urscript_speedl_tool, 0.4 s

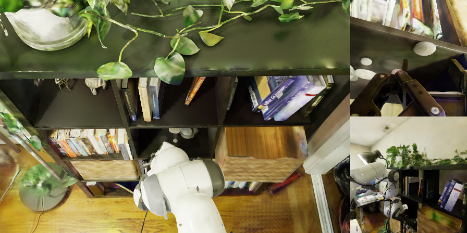R -82 1455 525, -16 87 47, -95 0 -33, 60. Camera 1518, 0 89 45, 100 0 0

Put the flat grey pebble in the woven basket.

speedl(in_tool([0.006, 0.001, 0.098, 0.00, 0.00, 0.00]), a=5)
rq_move(80)
